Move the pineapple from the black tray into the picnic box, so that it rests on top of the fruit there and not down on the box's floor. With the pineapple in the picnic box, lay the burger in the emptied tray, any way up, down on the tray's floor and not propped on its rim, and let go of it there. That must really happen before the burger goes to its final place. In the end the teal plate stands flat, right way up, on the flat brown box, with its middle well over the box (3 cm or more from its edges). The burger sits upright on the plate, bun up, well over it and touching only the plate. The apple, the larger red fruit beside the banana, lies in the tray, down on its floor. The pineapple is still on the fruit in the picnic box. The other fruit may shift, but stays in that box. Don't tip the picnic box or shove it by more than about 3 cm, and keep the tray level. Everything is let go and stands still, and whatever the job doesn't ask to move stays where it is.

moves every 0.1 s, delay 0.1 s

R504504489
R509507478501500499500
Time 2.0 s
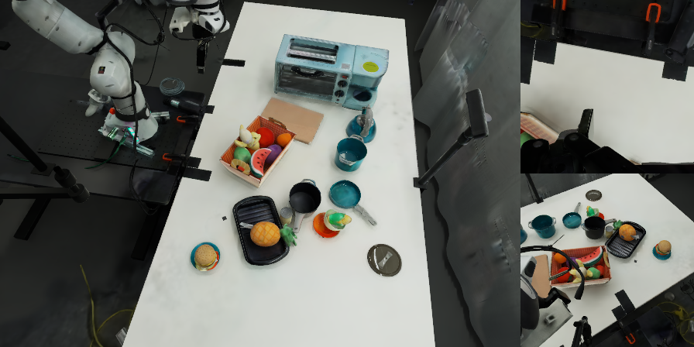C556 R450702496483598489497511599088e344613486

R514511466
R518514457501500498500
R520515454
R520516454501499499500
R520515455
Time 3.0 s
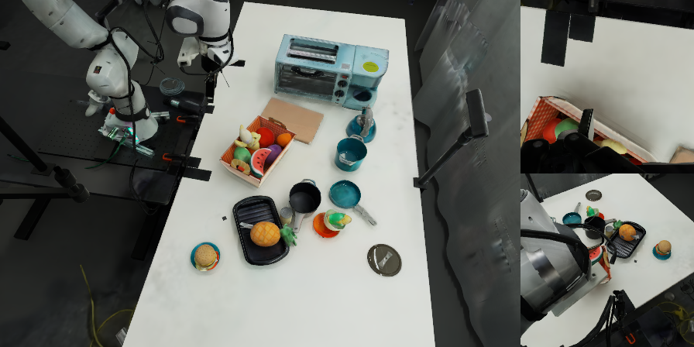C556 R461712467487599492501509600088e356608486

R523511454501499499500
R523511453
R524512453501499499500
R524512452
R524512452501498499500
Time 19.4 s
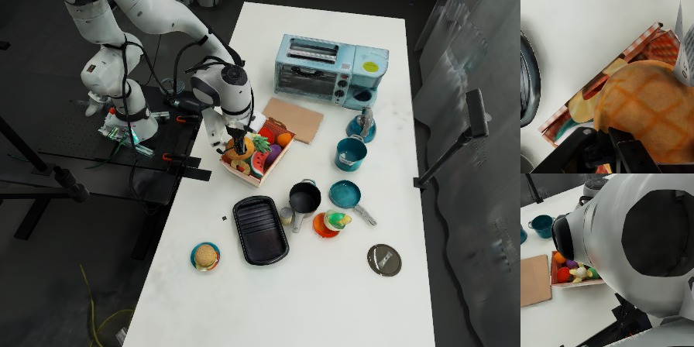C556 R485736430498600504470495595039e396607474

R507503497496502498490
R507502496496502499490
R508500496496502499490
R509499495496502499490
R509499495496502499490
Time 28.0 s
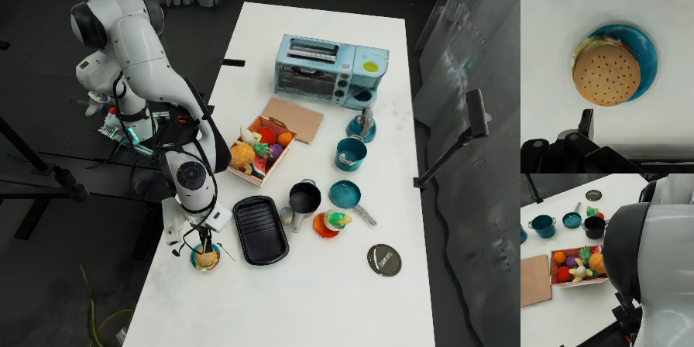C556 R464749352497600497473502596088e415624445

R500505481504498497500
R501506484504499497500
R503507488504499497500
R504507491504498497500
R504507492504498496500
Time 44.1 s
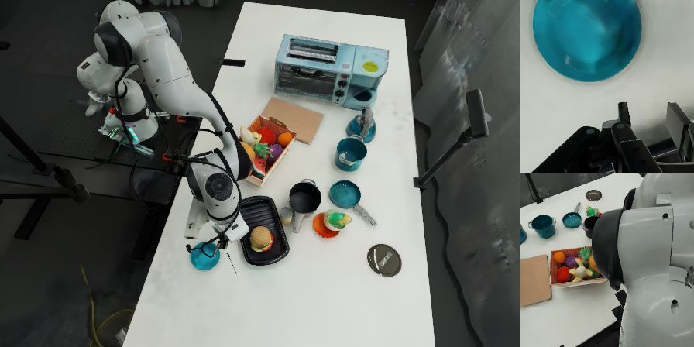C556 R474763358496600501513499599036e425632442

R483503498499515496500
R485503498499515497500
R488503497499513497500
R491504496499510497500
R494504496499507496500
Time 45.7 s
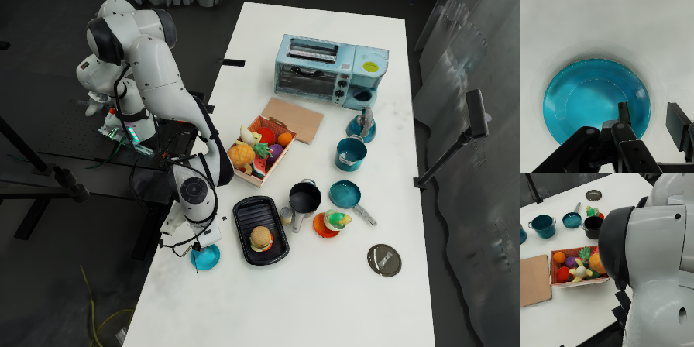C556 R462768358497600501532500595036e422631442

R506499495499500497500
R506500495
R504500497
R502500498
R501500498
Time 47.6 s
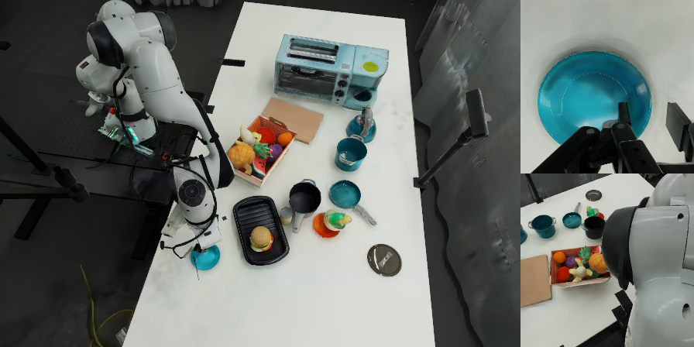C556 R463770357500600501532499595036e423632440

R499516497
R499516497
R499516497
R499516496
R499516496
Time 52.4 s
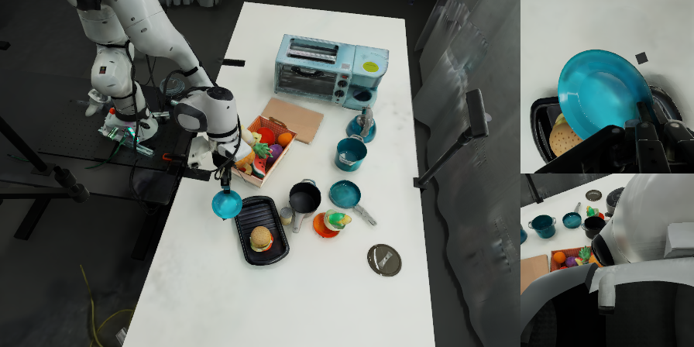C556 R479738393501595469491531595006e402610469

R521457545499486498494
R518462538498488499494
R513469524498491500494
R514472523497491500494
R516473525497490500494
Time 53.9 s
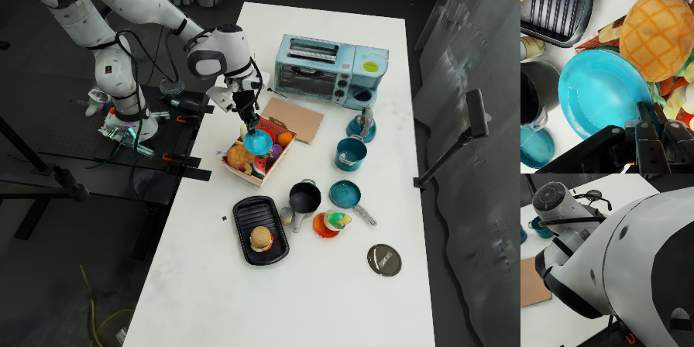C556 R497721440517595475447530579006e382606472

R522487537498487499494
R523491537499487499494
R525495538499486499494
R527498536499486498494
R529502536499486498494
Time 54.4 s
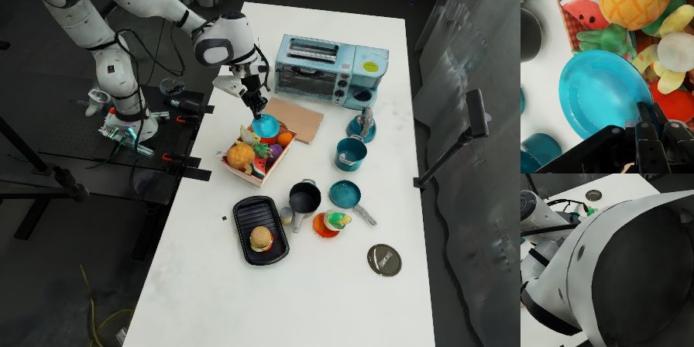C556 R502720457521595479433530568006e383606473

R530507536499487499494
R532510535498487499494
R534512536498487499494
R536513536497487499494
R537512535497487499494
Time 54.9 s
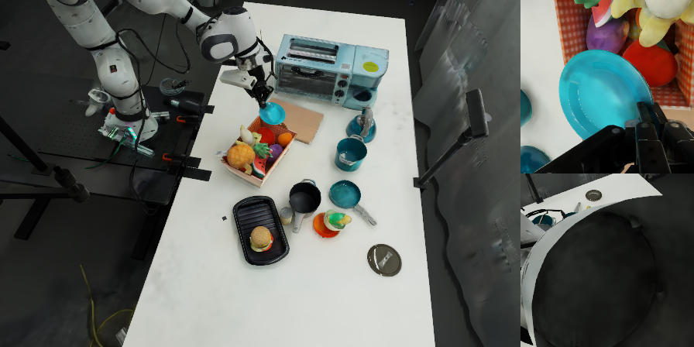C556 R506724473525596484422529555006e387606476

R538514534497487499494
R539518534497487499494
R538520532497487499494
R537527530497489499494
R536531528497491499494
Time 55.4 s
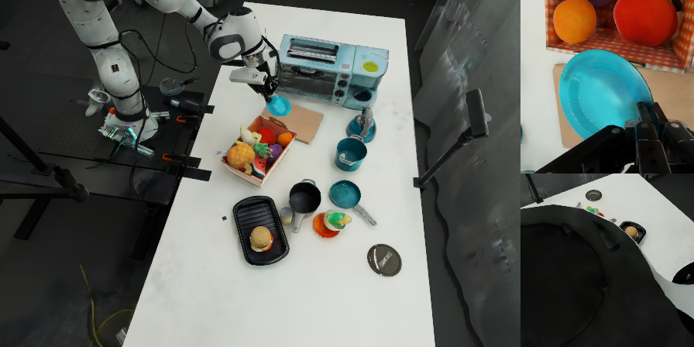C556 R512731487527596489413529540006e397607481

R535534526498492499494
R534538524498493499494
R533540522498492498494
R532541520497493498494
R530542518498493498494
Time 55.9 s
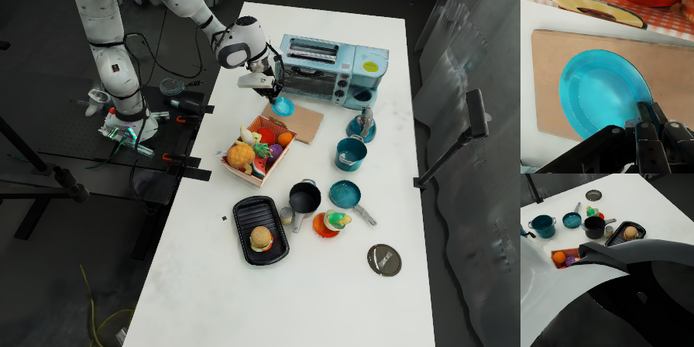C556 R516744497529595492410530531006e409611489

R529541516498495499494
R528537513498496499494
R527531510498496499494
R525522507499497498494
R523518505
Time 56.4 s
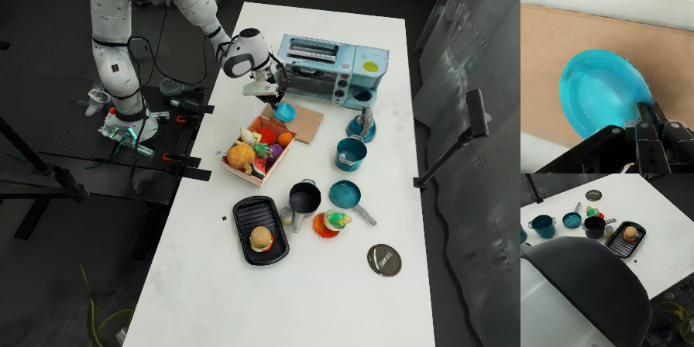C556 R519758503529595492408530525006e420617495

R521515503
R519514503
R519514503
R518512503
R518512503
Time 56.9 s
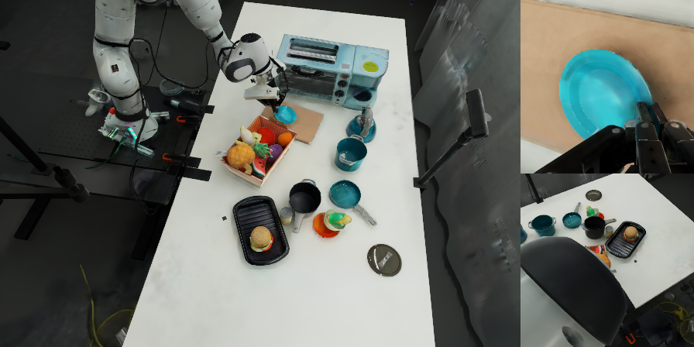C556 R520762503529595493408530524006e424620497

R518512503
R518513503
R518512503
R518510503
R518507503
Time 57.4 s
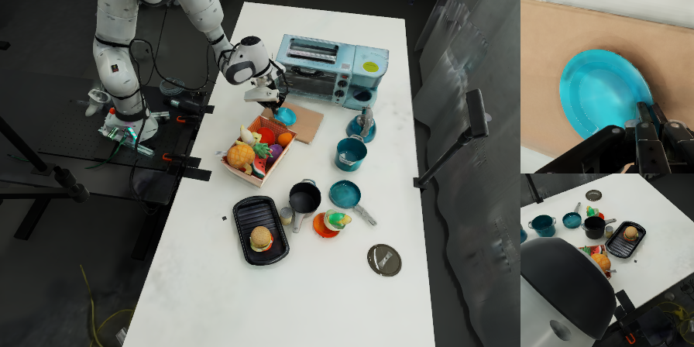C556 R520765503530595493408530523006e426622498

R517507503
R517507503
R516507503
R512506502
R506505501
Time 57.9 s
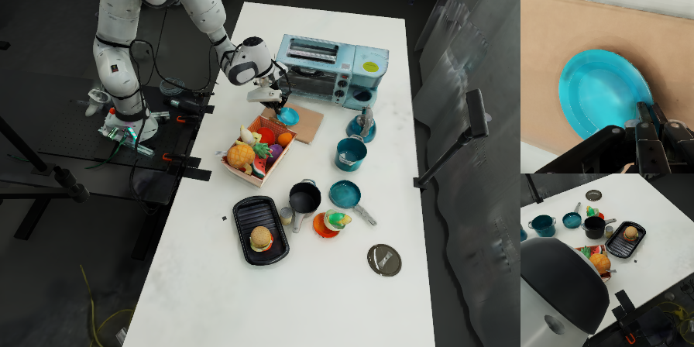C556 R523766504531595493408532523006e428623498

R501504500
R498503500
R497502500
R497502500
R497502500500501501518
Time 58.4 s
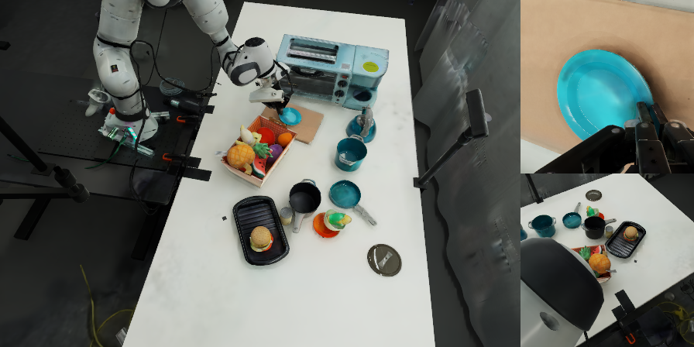C556 R525766504531595493408532523006e429624499

R497502500500501501518
R497502500500501501518
R498500500500501500507
R501495500
R502492501
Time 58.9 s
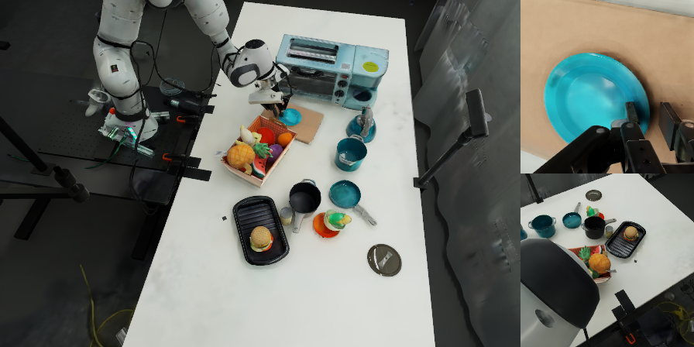C556 R524769504530595492408531523024e430625499

R502492501
R500494500
R498495500
R498495500
R497495500
R497496500
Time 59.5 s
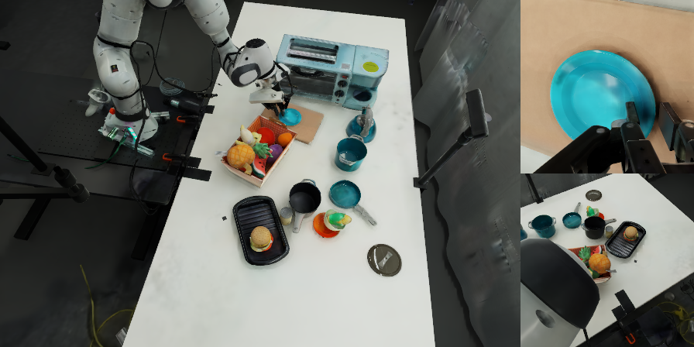C556 R525768504531595492408532524024e430625499

R497496499
R496498499
R495499499
R495500499
R496500500
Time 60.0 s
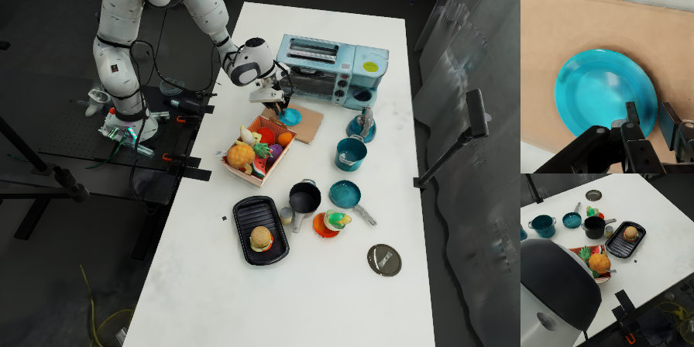C556 R525767504531595492408532524024e430625499

hold
hold
hold
hold
hold
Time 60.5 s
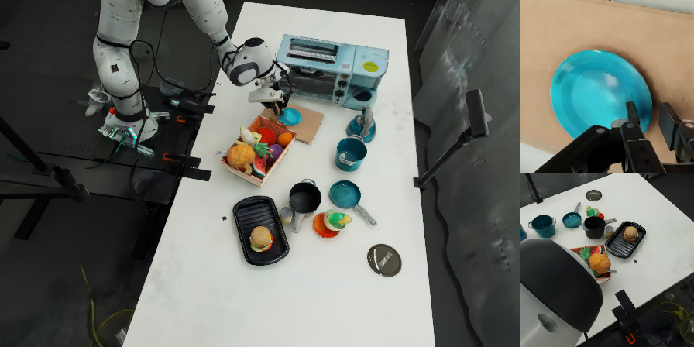C556 R524767504531595492408532524024e428624499

R497487497
R493472495500501501500
R491457481501502502500
R489447469501503503500
R488442458501503504540
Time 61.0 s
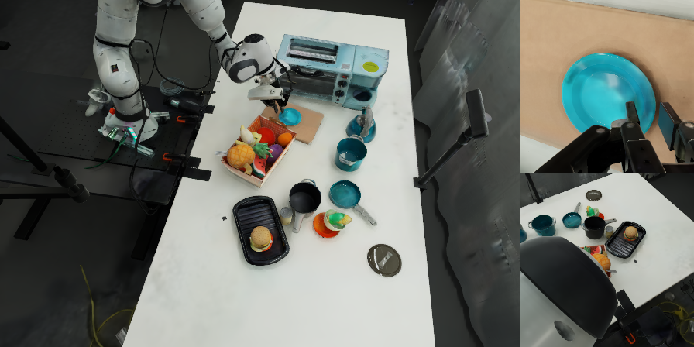C556 R524758500530595492409531526024e423620495

R488443453502502504540
R488450454502501504540
R489458457503501504540
R490468460503501504539
R492475462503501504528
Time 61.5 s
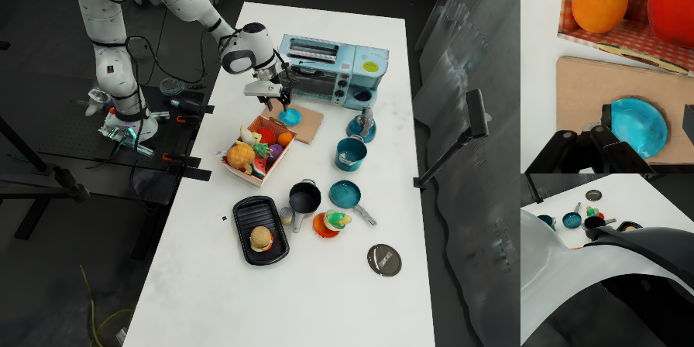C556 R521740483527596491409528531067e411611486

R495485474503501503515
R496488473503501503500
R496489469503501503500
R496488462503501503500
R498486456503501503500
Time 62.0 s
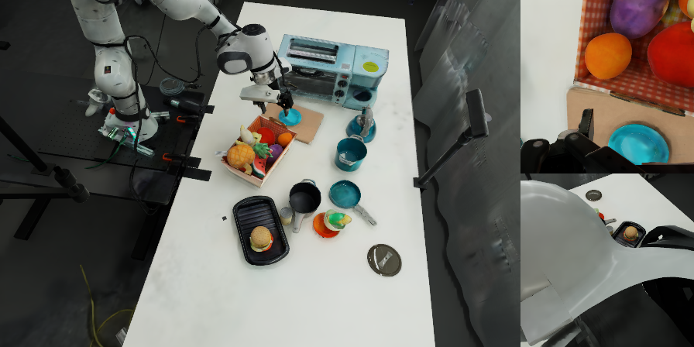C556 R518735470523597491410525535088e405609481

R499485455503502503500
R501484455503502503500
R502486456503502503500
R502487457503501503500
R502491456503501503500
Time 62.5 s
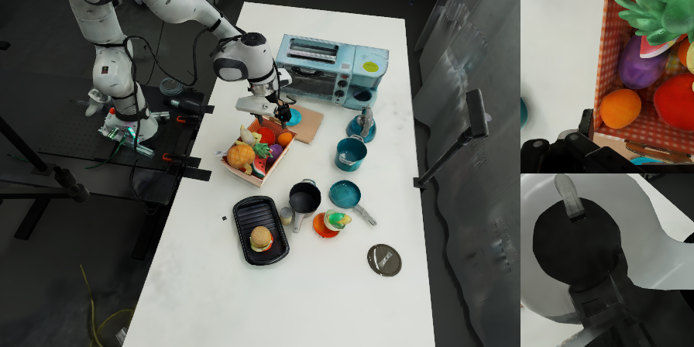C556 R515731452519598492411521541088e403609478

R503493456503501503500
R504498455503501503500
R505502455503501503500
R507508454503501504500
R509514453503502504500
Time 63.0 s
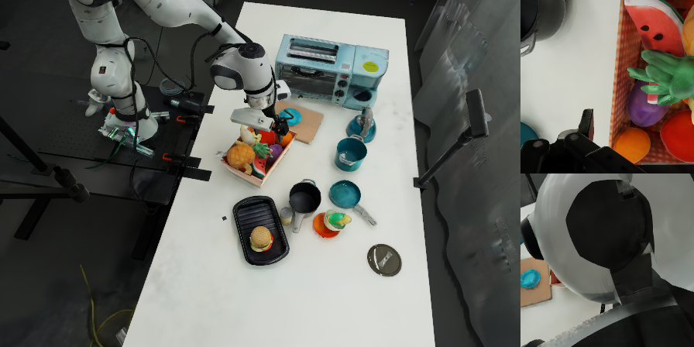C556 R511727434516599493413517546088e404609475

R511519452503502504500
R512521452502501504500
R511523451502501504500
R511522451502501503500
R511522451503501503500
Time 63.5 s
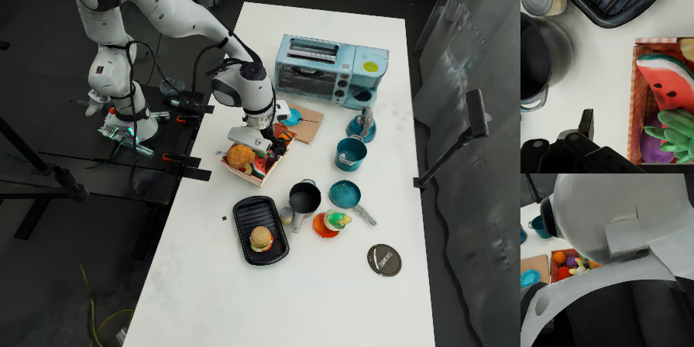C556 R510732417511599494415513551088e410612472

R511522451503501503500
R511522451503501503500
R511522451503501503500
R511523451503501503500
R511524451503501503500
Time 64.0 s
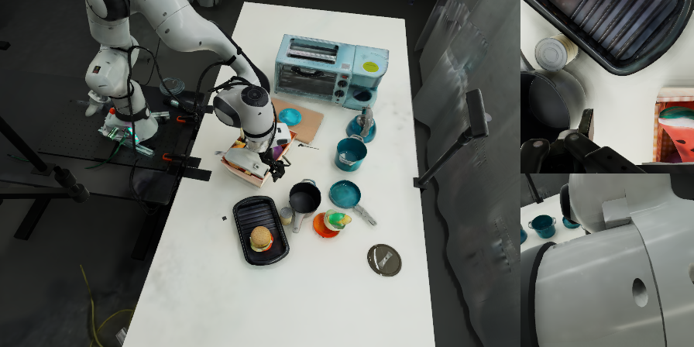C556 R508736402508600495417509555088e418616468

R511524451503501503500
R511525451504500502500
R511526451504500502500
R510526451504500502500
R511527451504501502500
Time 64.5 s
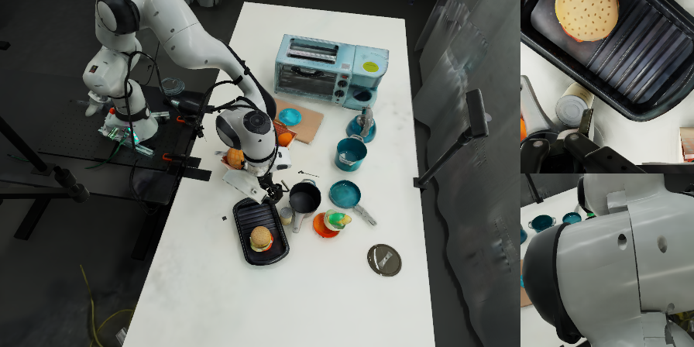C556 R506741385503600496419505559088e425623461

R512527453504501502500
R514524466504499501500
R515524470504499500500
R515524474504499500500
R514523476505499500500
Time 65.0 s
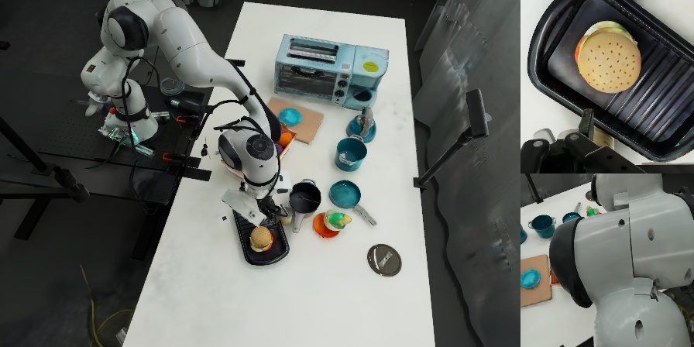C556 R505745371499600496422502562088e431630454

R513521479505499500500
R513522482504499499500
R514523485504498498500
R514523488504497498500
R513523490504497498500
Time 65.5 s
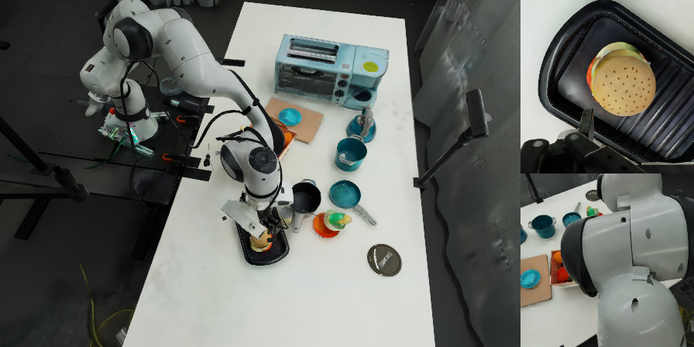C556 R505748364497600497423500564088e434636450

R513522490504497498500
R512522491504497498500
R512521491504497498500
R512520493504497497500
R513518495504497497500
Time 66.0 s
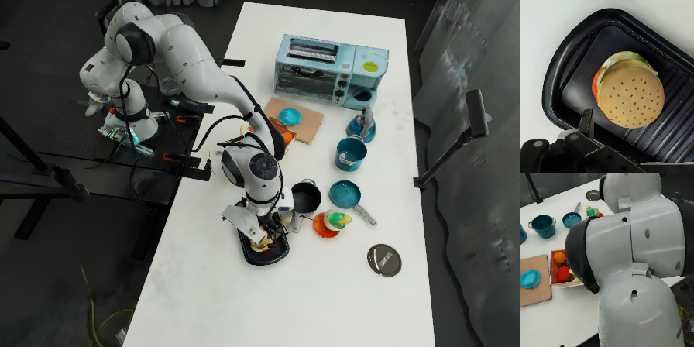C556 R505750362497600497424499565088e435638448

R513516497504497497500
R513515498504497497500
R513515498504497497500
R512516498504497498500
R510514496503497498500
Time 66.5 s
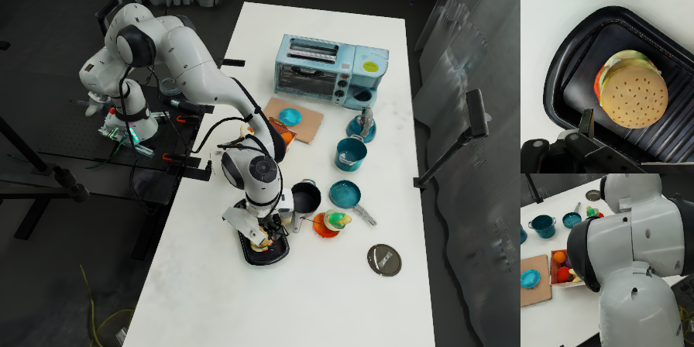C556 R506752362498600498423499564088e435639447

R508510495502498499500
R507504496
R505499498
R503496500
R500495502
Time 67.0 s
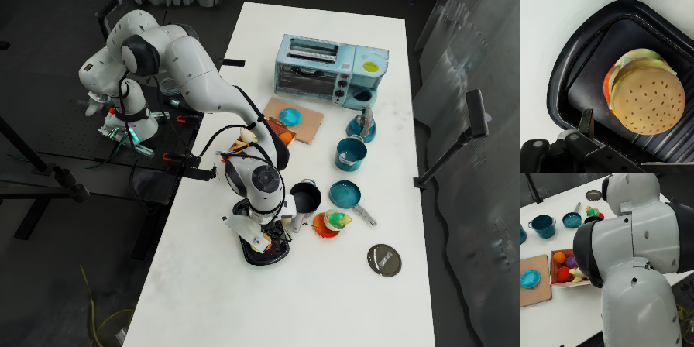C556 R508756361499600501422499562088e437643444

R498497502
R497498503
R497498503
R497498503
R497498503
R497498503
R497498503
R497498503
R497498503
R498498502
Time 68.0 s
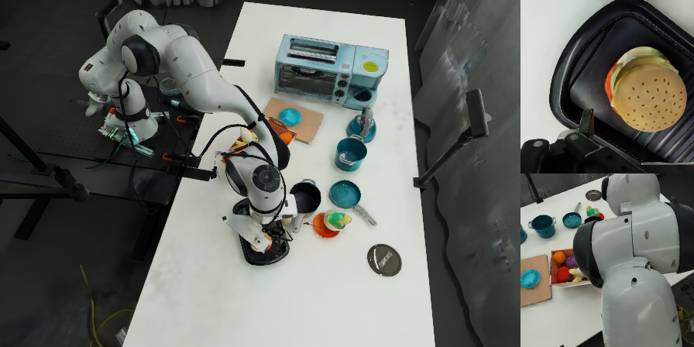C556 R508755361499600501422499562088e437643445

R499499502
hold
hold
hold
hold
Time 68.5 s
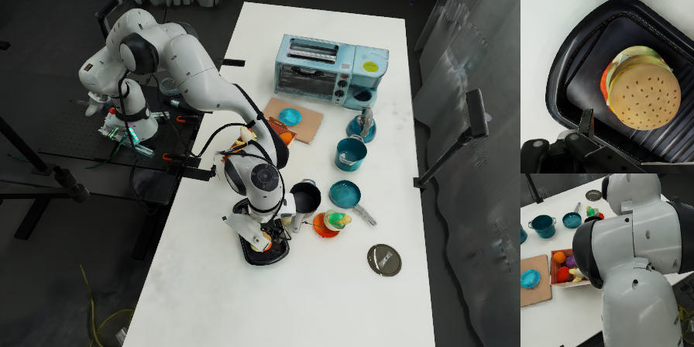C556 R508754361499600501422498563088e437642445

R500507501
R499514502
R499521502
R500526502
R502528499
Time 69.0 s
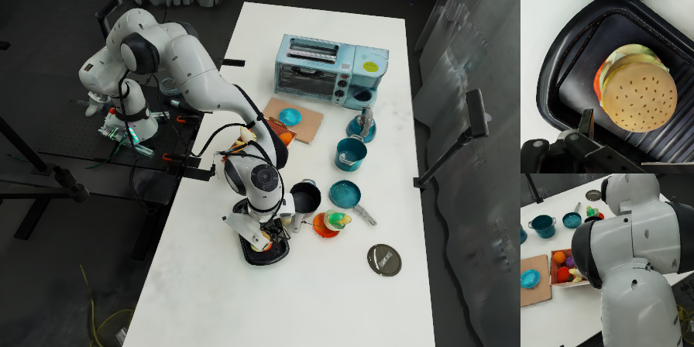C556 R507758363498600502422497562088e437643445

R503528497
R504527494
R505522492
R506520492
R506518492
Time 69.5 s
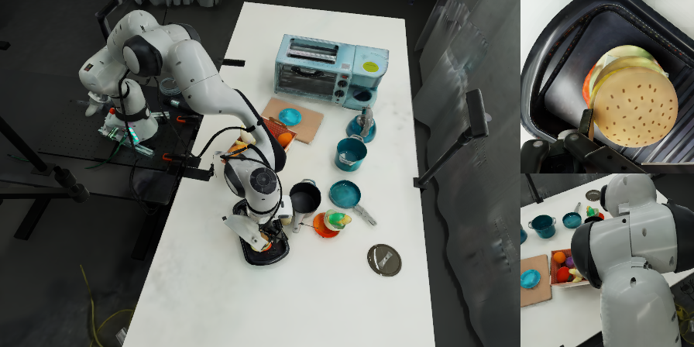C556 R506764365497600502422497562088e438644445

R507518492
R507518491
R506519491
R506518491
R506515491
